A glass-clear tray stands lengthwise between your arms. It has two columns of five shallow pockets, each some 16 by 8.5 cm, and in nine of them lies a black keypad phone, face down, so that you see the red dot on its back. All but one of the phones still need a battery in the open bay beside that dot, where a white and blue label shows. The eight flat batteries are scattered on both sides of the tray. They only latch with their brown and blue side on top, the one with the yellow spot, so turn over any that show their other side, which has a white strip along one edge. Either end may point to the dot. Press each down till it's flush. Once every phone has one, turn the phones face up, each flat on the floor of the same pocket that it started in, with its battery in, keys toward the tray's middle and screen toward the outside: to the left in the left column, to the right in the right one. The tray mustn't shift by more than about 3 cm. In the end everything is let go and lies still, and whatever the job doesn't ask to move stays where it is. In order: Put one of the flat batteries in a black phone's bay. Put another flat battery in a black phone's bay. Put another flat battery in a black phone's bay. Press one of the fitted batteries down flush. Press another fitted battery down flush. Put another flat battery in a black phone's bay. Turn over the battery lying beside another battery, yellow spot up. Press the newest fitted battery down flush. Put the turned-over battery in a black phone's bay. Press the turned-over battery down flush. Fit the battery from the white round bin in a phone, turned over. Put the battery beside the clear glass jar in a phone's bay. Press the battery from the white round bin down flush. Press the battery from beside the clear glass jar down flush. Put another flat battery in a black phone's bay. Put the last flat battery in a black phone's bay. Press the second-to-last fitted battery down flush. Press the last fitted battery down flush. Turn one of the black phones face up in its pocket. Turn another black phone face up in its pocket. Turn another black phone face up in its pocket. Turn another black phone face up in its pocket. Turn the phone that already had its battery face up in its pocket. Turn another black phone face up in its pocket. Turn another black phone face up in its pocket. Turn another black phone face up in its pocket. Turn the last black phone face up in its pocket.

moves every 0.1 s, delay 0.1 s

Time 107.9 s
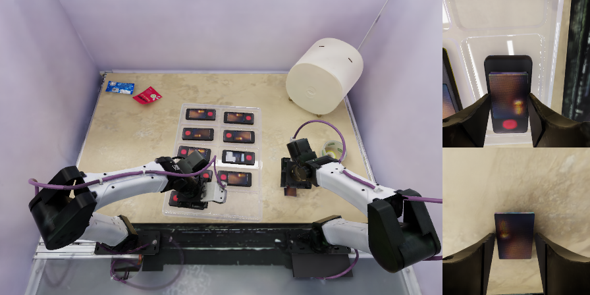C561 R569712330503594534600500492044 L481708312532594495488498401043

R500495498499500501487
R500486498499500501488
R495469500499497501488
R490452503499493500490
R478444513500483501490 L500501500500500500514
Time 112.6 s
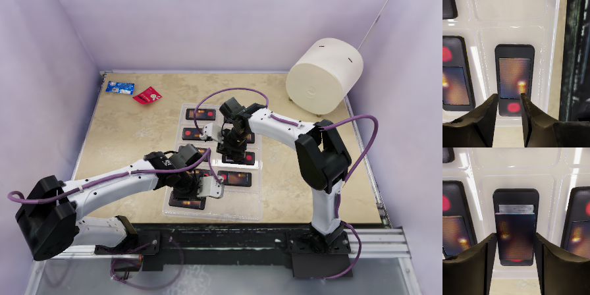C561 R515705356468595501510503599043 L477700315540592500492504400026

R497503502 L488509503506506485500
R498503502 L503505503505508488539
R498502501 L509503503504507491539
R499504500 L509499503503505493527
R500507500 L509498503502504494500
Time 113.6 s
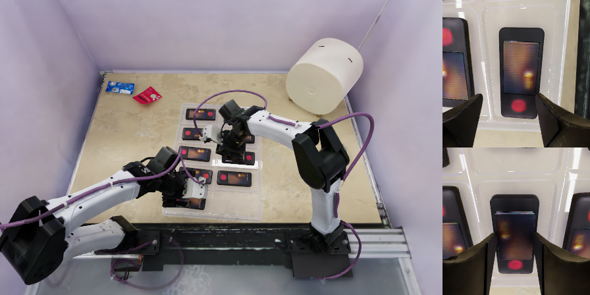C561 R514708357467594501510502599043 L473704316550586503489510401065

L503498498500502498500
L502498499
L501498500
L501498500
L501498500
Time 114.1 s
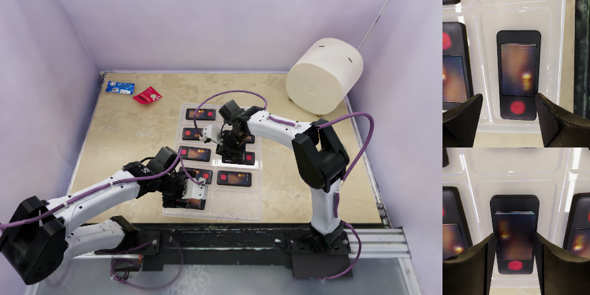C561 R515708357467594501510502599043 L474704315552586501488509401065

R500500500500500500514
R500501500500500500511
R501495500500500500509
R503489500
R503481500
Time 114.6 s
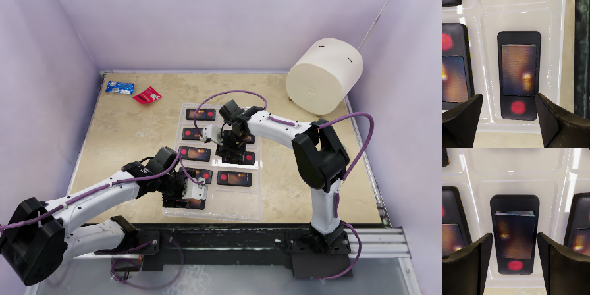C561 R515708357467594501510502599054 L474704315552585502488510401065

R503472500
R501467502
R500465504
R500470503
R502476501
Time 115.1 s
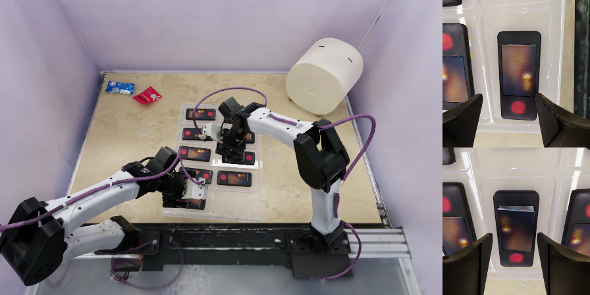C561 R515704356469595499510504599054 L474704315552585502488510401065

R502483502502500501473
R501488503503500501473
R500495503503500501480
R500502503503500501500
R500509503503500501500
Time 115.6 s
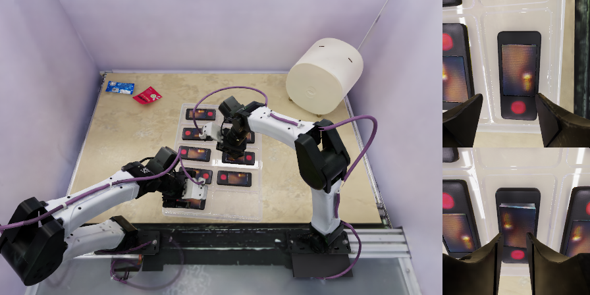C561 R515704356469595499510504599027 L474704315552585502488510401065

R500514504503500501500
R499514505503500501500
R498514506503500501500
R499510505
R500507504
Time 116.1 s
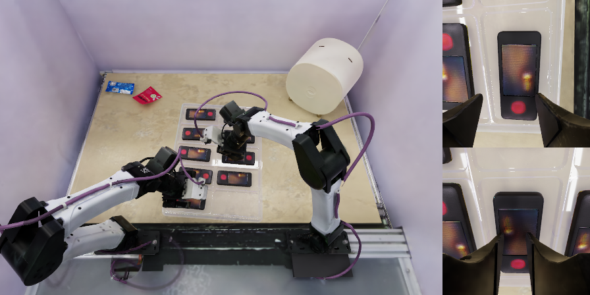C561 R515708356468595500510503599026 L474704315552585502488510401065

R500507504
R500507504
R500507504
R500507504
R500507504
R500507504
R500498504 L498505498497500502500
R500488504 L497510496494500503500
R500471504 L497510496494500503500
R500455504 L498507496495501502500
R500442502499502503500 L500502498
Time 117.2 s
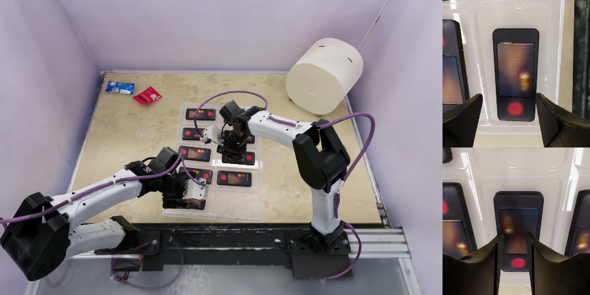C561 R515705356468595500510503599026 L473706315550587499488506401065

R502436498496504505500
R506438487487509510500
R508442479478515515500
R511443473469521521500 L499505497496501502500
R511441468463525526500 L498510495494501503500
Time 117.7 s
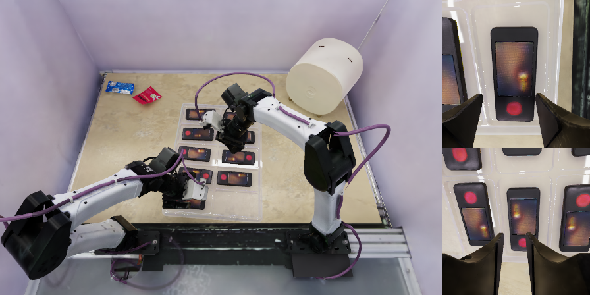C561 R514689354457590491518519596026 L473707314549587498488505401065

R507436465460526529540 L498511495494501504500
R503432462459526532540 L498509495495501503500
R501433459457526533540 L500504498
R501436458455526534523
R500438462456526533518 L502499500
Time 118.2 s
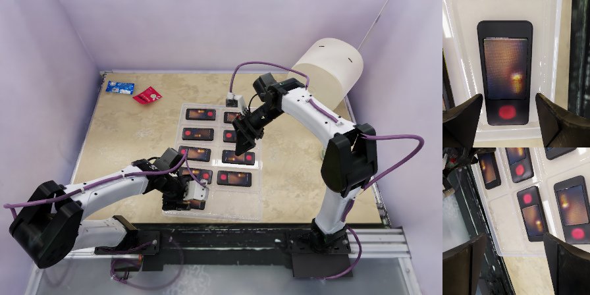C561 R519672344424561476533567566079 L471710313544589493488498401065

R500438468459525534508 L502498500
R498442478467522531500 L502498500
R498446486473518528500 L502499500
R498452494480514523500
R499458498484511520500
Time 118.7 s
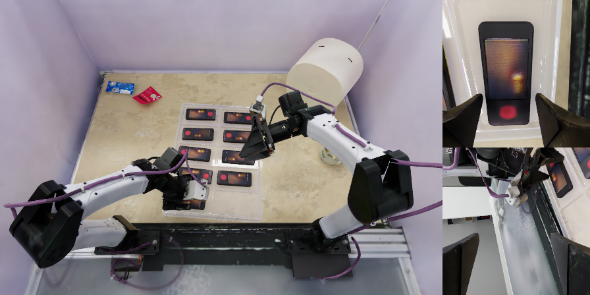C561 R519660332405525483521596520087 L472710313545589493488498401065

R500463501487509517500 L500500499500500500476
R501466501490509515500 L500501499500500500476
R501467501492508514500 L500493499500500500483
R500467500494508513500 L500485499500500500487
R497469499497507511500 L500470499500500500487
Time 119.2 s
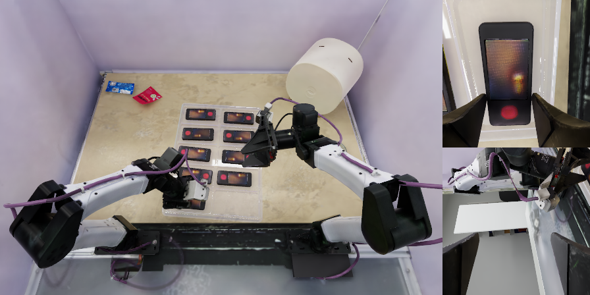C561 R519655329401507491508600498087 L471710312544589491488497401055

R494472498500506508500 L501457501501500499487
R492476499503505506500 L503450501504502497490
R489482499504505504500 L503451499506503496490
R490488501503505503500 L506458498512508492490
R492492503503506502500 L511461500518511488490
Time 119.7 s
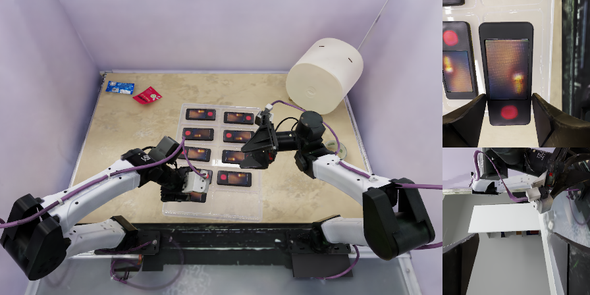C561 R517649326400501491502600495087 L473693315548587497486504401055

R496493505503506502500 L519458504527516483490
R498493506503506501500 L526453509533519478490
R499493506503505501500 L531451513537521475490
R499493506504505501500 L533453516539522474490
R499494506503505501500 L535455516540522474490
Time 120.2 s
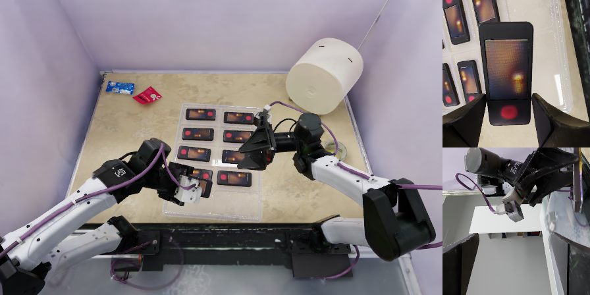C561 R516649326400501493501600495087 L480677317569571514473543414055

R499495505503504501500 L537453517542522473490
R499496504502503501500 L538449518544523471490
R499498503 L539444518545523469490
R500499502 L539440518547523468490
L537437518548523467490
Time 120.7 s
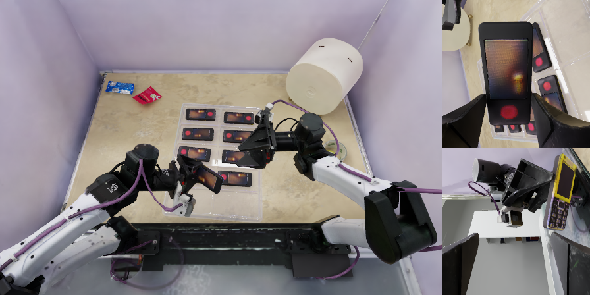C561 R516648328400500497500600497087 L491666322590541516473581448055

L533439514545521469490
L528441511543519471490
L520450505535514477490
L512458502528510481490
L505463498522506485490
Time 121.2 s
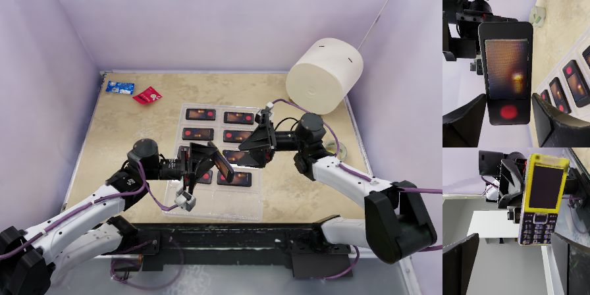C561 R516647328400500497500600498087 L502654327599512504489598484055

L501473498515503489490
L499485499510500493490
L498491500507499495490
L497495501505498497490
L497497502504498497490
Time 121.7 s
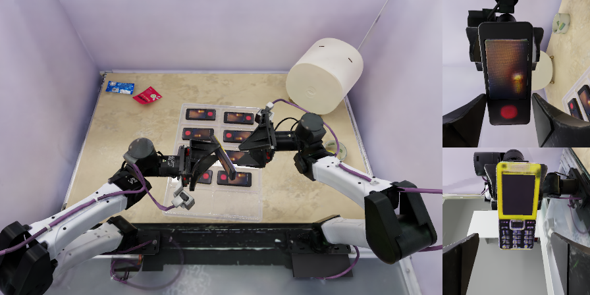C561 R516647328400500497500600498087 L503648326600504500496600495055

L497497502503498498490
L498495502503498498490
L499495502502498498490
L499496501
L499498501
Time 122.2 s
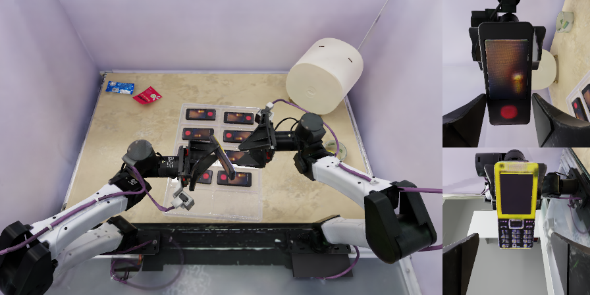C561 R515648328400500497500600498087 L503648326600502501498600497055

hold
hold
hold
hold
hold
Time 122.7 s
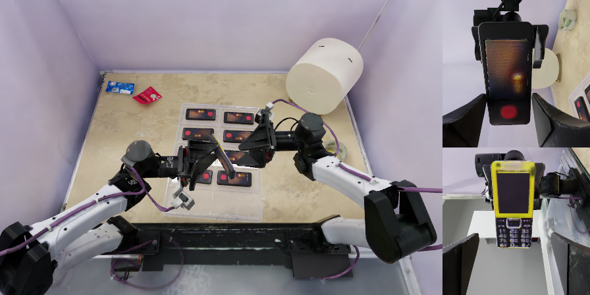C561 R515648328400500497500600498087 L502647327600501502499600498055

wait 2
R495499496500502499500
R491499493500503499500
R486499490500503499500
R483498488501504499500
R483499491501504499500
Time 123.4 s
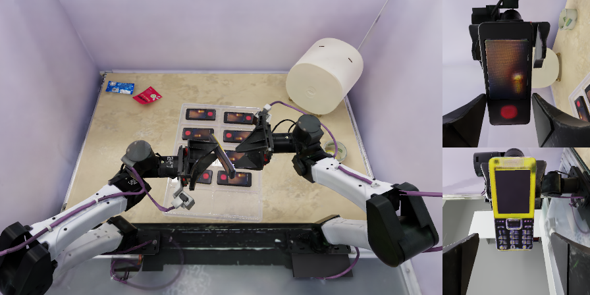C561 R512647325400500497501600497087 L502647327600501502499600498055

R484500493501504499500
R488501497501504500500
R491501498501504500500
R495501499502504500500
R496499500502503500500
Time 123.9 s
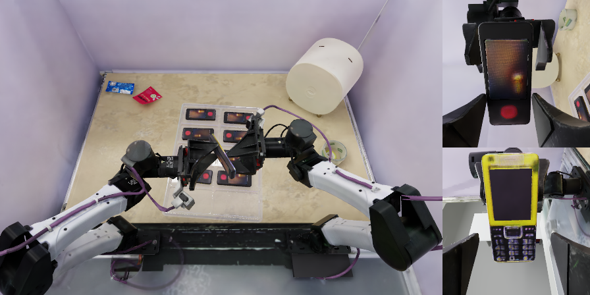C561 R508648323400501499501600495087 L502647327600501502499600498055

R498498500502502500500
R499498499
R499498499
R499498499
R499498498
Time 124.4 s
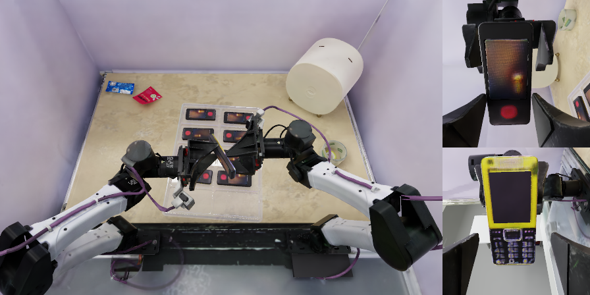C561 R507648323400502500502600495087 L502647327600501502499600497055

R499498498
hold
hold
hold
hold
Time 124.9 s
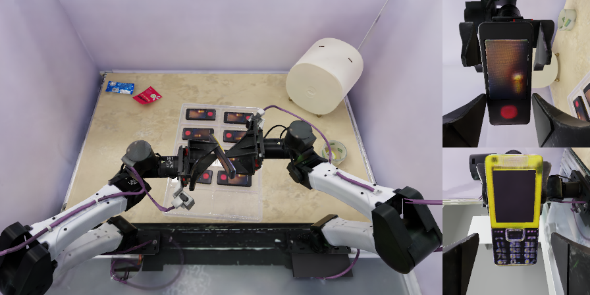C561 R507647322400501501501600497087 L502647327600501502499600497055

hold
R500501500500500500460 L500501500
R500502500500500500460
R500503500500500500465 L500502500
R500503500500500500487 L500503500
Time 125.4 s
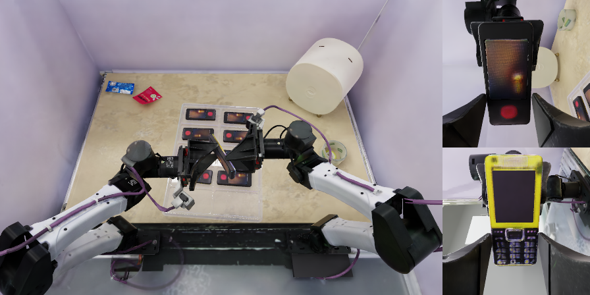C561 R507648322400501501501600497055 L502647327600501502499600497055

R500504500500500500488 L500503500
R500504500500500500488 L500504500
R501505501 L500504500500500500527
R501505501 L500504501500500500527
R504504503 L496504498500500500523
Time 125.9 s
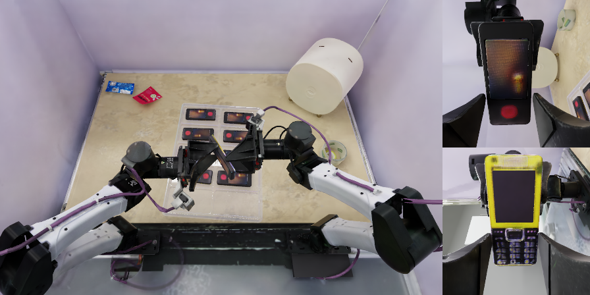C561 R507649322400502501502600497055 L502648326600501502499600498079

R506501505 L493503496
R511500508 L486503492
R515500510 L480502490
R517499510 L475508492496499503500
R516499507501498501490 L474516495491499506500
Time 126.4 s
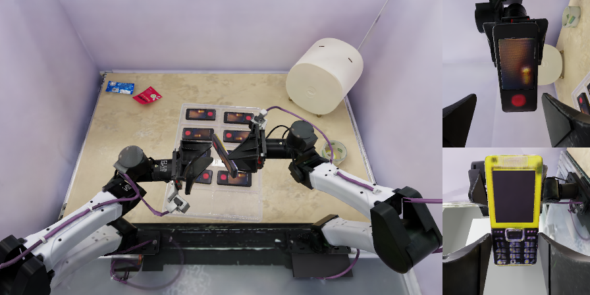C561 R510649325400502503502600496055 L496645324600498505502600502080

R511501502503495500490 L472528507482495512500
R508503498505494499490 L470540516474492516500
R505508496510491495490 L466550528464488521500
R505511495514489493490 L462551533459485524500
R504513495519487490490 L464559536454482527484
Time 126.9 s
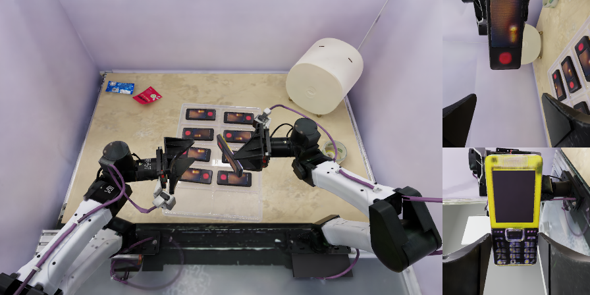C561 R513652325400508498508600505055 L482655335596520521486595472078

R504517494522486488490 L467568534450481528484
R502524492524484485490 L474573532450479529489
R500531489524482483490 L476571533451478530500
R496539486528479480490 L483567534453476531500
R491545483531477477490 L490563535454475530500
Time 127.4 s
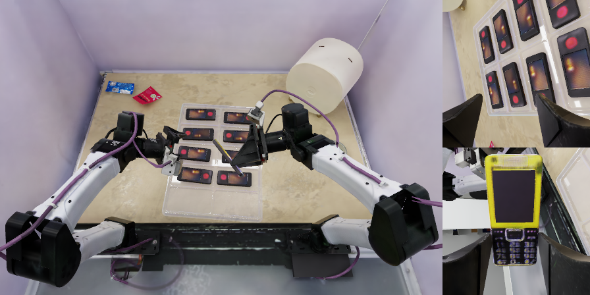C561 R512659325404527488521592534055 L474678350577560519474559423065

R485548483535476475490 L499560531457476528500
R481549486538476474490 L502559527459476527500
R475549490540476474490 L501548517468480521500
R470549495541477475490 L500538509476485516500
R462549500542478475490 L497526498485490510500
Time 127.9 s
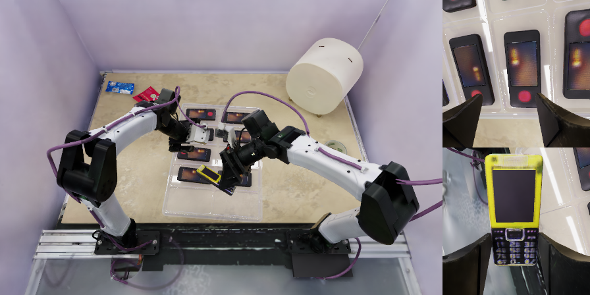C561 R501677316425563478527559576055 L477699362552585503484513402065

R456549504542480476490 L497517495491494506500
R453545508539483478490 L499511495494497503500
R453541511537485481490 L500509496496499501500
R463532515529490487490 L501508496496500501500
R473525516522494492490 L501508496496501501500
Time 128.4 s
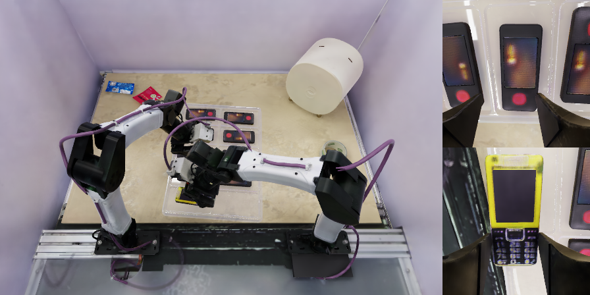C561 R484698311455589495510511599055 L476702362549587502489508401065

R485516516513498497490 L501508495496501501500
R487509515508500501490 L501507495496501501500
R486503514505502504490 L501506495497501501500
R486501510503501505490 L501505496497501500500
R487500508502501505490 L501503496
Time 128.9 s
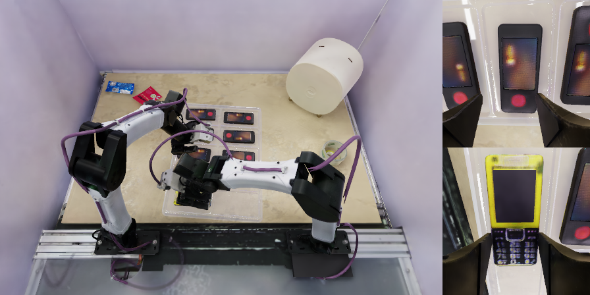C561 R483702314458591502509502600055 L476704362548588500489506401065

R489499506501501504490 L500501497
R491500505500501503490 L500499498
R492500504500501503490 L501499498
R492500504500501503490
R492499504500501503490
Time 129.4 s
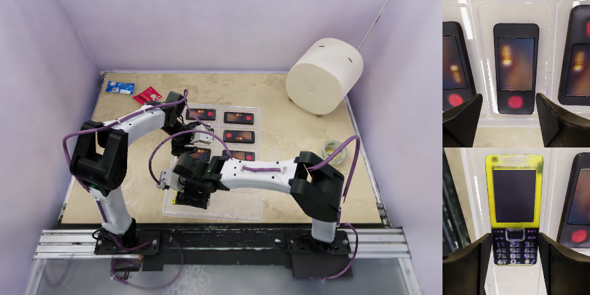C561 R482703314457590502509501600055 L476704361547588499489505401065

R494498503 L501498500
R495497502 L501498501
R496497502 L501499501
R497497501 L501498501
R498498501 L501499501
